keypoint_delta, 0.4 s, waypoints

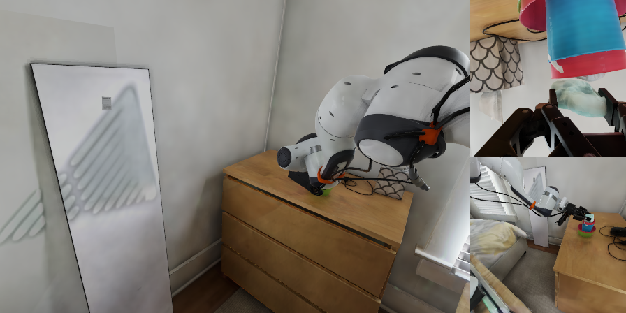R 436 376 951, 74 28 61, -60 -14 79, 48. Camera 516, 2 36 93, 100 -7 0

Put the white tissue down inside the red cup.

R495508508475491535521501473
